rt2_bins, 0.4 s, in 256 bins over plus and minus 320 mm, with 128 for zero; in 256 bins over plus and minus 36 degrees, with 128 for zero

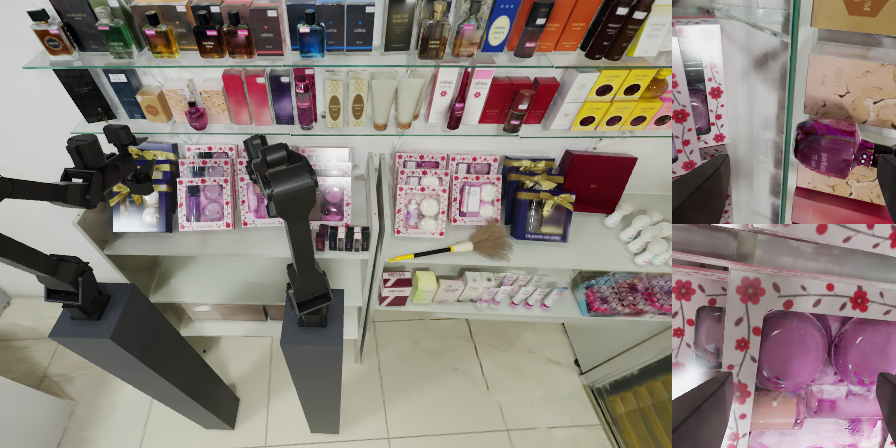R 381 -127 186, 63 4 -78, -76 -20 -62, 59. L 390 210 303, 95 -19 -26, 27 5 96, 60. Camera -341 -323 906, 63 2 -78, 3 -100 0

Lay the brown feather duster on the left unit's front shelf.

0 115 94 144 111 158 121 77 128 128 128 128 128 128 75
